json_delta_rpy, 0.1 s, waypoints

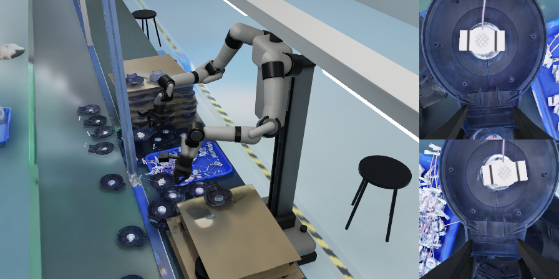R 564 -186 130, 32 14 -94, 37 -93 -1, 41. L 554 226 130, 32 -11 -94, -33 -95 0, 42. Base. Camera 867 1531 1245, -27 -78 -56, -94 33 0

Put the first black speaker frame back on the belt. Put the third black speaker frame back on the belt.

{"right": {"position": {"x": -0.4, "y": -0.1, "z": 0.5}, "rotation": {"roll": -0.2, "pitch": 0.8, "yaw": 0.4}, "grip": 0.00}, "left": {"position": {"x": -0.1, "y": -0.1, "z": 0.1}, "rotation": {"roll": 0.7, "pitch": 0.1, "yaw": 0.2}, "grip": 0.00}, "base": {"forward": 4.9, "left": 0.0, "turn_left": 0.0}}
